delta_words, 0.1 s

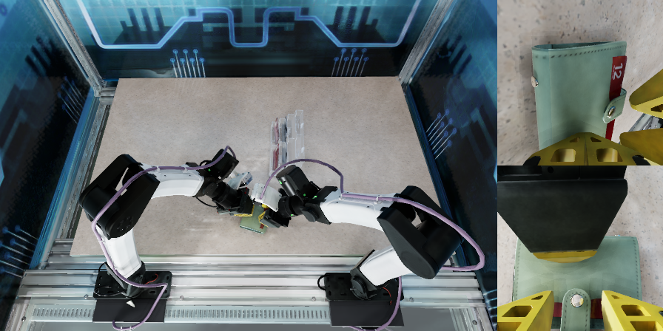R 38 892 371, -60 78 18, 27 -1 96, 31. L -4 905 374, 65 74 -18, 73 -67 -16, 0. Camera 933, -1 86 51, 100 1 0

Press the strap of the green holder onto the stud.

R right 1 down 9 near 3 tipnear 1 open 1 L right 0
